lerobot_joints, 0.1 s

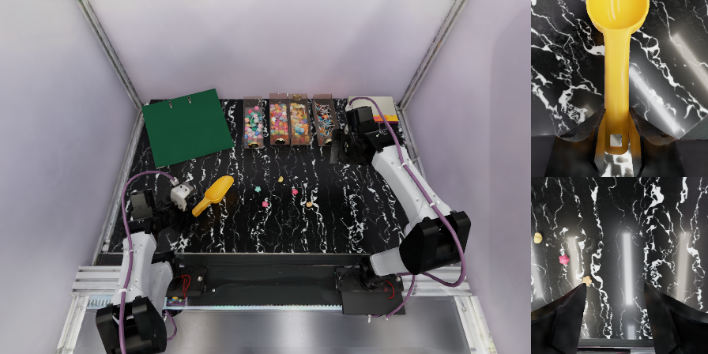R joints 15 82 75 -51 5 16, 326 -224 200, 55 5 -83, -2 -100 -7, 59. L joints 14 42 19 -34 40 37, 189 260 71, 58 -51 -64, -61 -79 9, 22. Camera -178 6 956, 50 1 -86, 1 -100 -1
{"right_j1.pos": 14.5, "right_j2.pos": 81.7, "right_j3.pos": 74.9, "right_j4.pos": -50.5, "right_j5.pos": 5.4, "right_j6.pos": 15.8, "right_grip.pos": 68, "left_j1.pos": 13.7, "left_j2.pos": 41.7, "left_j3.pos": 19.5, "left_j4.pos": -33.6, "left_j5.pos": 39.5, "left_j6.pos": 36.8, "left_grip.pos": 25}

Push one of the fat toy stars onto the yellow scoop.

{"right_j1.pos": 25.2, "right_j2.pos": 98.4, "right_j3.pos": 87.3, "right_j4.pos": -64.7, "right_j5.pos": 11.5, "right_j6.pos": 46.1, "right_grip.pos": 22, "left_j1.pos": -6.6, "left_j2.pos": 45.1, "left_j3.pos": 27.8, "left_j4.pos": -40.7, "left_j5.pos": 25.3, "left_j6.pos": 27.1, "left_grip.pos": 0}
